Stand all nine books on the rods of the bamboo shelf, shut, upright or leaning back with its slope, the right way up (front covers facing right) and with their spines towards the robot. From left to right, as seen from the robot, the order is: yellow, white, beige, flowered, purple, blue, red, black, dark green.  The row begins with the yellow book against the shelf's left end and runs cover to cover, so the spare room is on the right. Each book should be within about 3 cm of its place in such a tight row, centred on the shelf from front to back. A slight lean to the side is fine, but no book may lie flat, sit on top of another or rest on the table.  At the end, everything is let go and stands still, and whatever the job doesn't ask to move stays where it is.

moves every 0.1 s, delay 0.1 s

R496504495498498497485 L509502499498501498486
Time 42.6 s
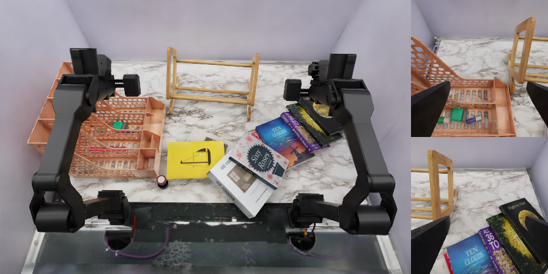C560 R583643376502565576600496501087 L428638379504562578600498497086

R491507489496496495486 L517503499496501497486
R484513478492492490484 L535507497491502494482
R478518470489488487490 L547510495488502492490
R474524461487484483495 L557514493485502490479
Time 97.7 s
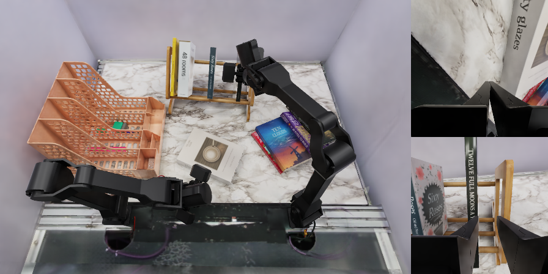C560 R543654401507566574600499491021 L501702305545580540533444575000

R561525478488510500490
R560524477489510500485
R560524477489510500493
R558525476489510501500
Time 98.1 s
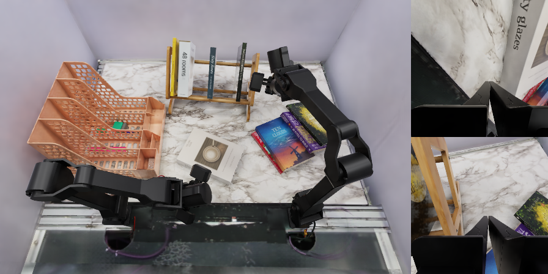C560 R567664392517578561597497476001 L501702305545580540533444575000

R558525476489511501500
R557525475490511500500
R558525474490510500500
R556526473491510500500
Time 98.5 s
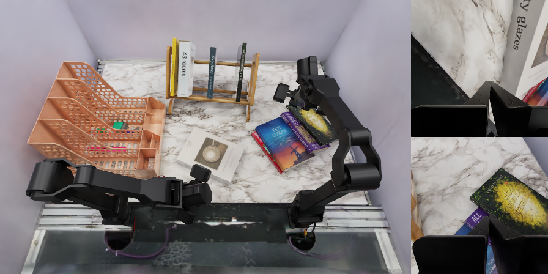C560 R590673382524586545592494462000 L501702305545580540533444575000

R556527472491510500500
R554529471491510500500
R554529471492511500500
R552530469492510500500
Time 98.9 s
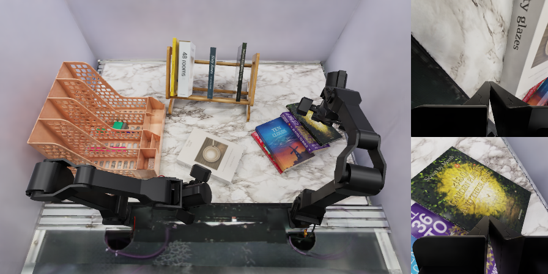C560 R612684370529591531586489450000 L501702305545580540533444575000

R551532468492510501500
R542528472493508501500
R533523477495507501500
R516513488498503501500
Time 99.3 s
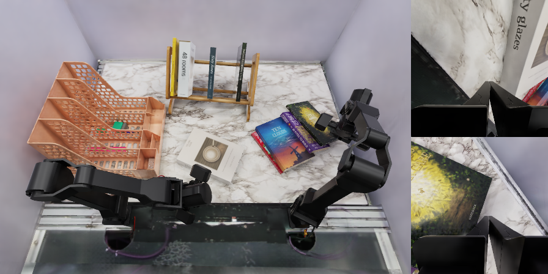C560 R630695359531593517579484441000 L501702305545580540533444575000

R505504496
R499500500
hold
hold
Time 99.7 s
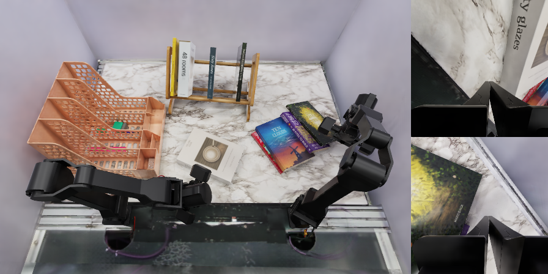C560 R633697357530594516579485440000 L501702305545580540533444575000

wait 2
R500510501
R498519502
R497519505
R495514508
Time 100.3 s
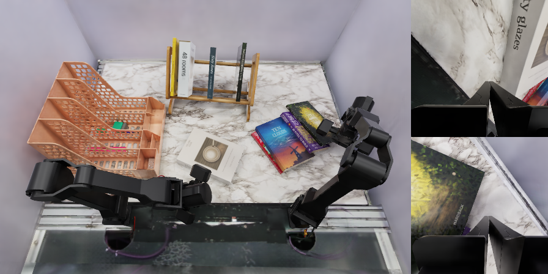C560 R632702357530594516579485440000 L501702305545580540533444575000

R493506512
R491501514
R489499520
R487500523
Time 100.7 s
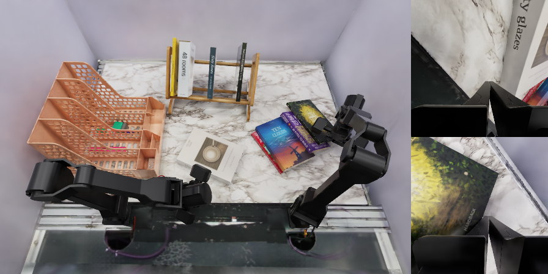C560 R629704362531594516579484440000 L501702305545580540533444575000

R485500524
R484500524
R485500523
R485500523
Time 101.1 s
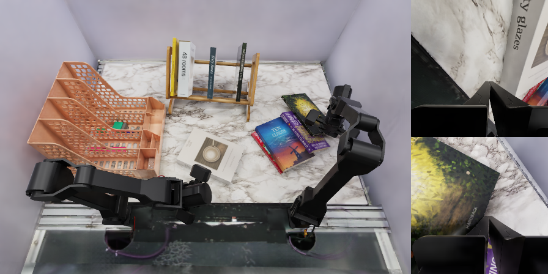C560 R625704372532593516578483440000 L501702305545580540533444575000

R485500524
R485500524
R493493514
R503486504
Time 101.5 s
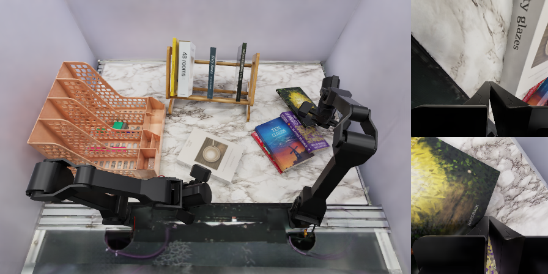C560 R620703380532593516578483440000 L501702305545580540533444575000

R497474508496488497500
R486466517493476492500
R466468529491463488520
R455476534489456486520
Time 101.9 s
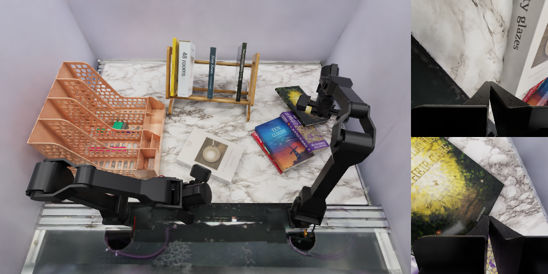C560 R616693386533593517588476460002 L501702305545580540533444575000

R448486537487453485535
R447492538487453484516
R457499531490462486528
R466503524492470489517
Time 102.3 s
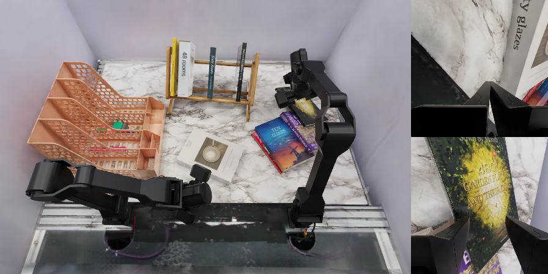C560 R597688399537590524587457525045 L501702305545580540534444575000

R484504513495485494510
R495502505498495498500
hold
hold
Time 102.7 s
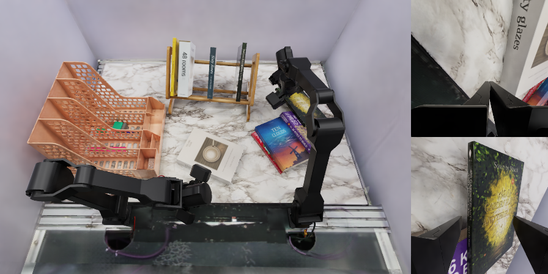C560 R592689404538588527577454544059 L501702305545580540533444575000

hold
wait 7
R503509501499502501500
R505517503499504501500
R506521504499503501500
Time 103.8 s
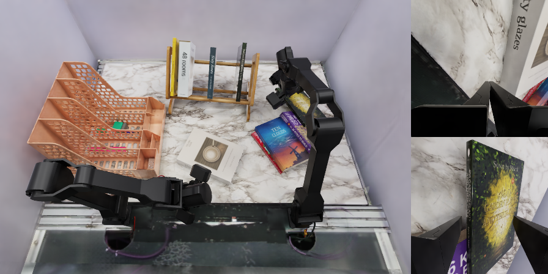C560 R592691404538589526578454543059 L501702305545580540534444575000

R507521504
R507520505
R507519505
R503514502499500500484
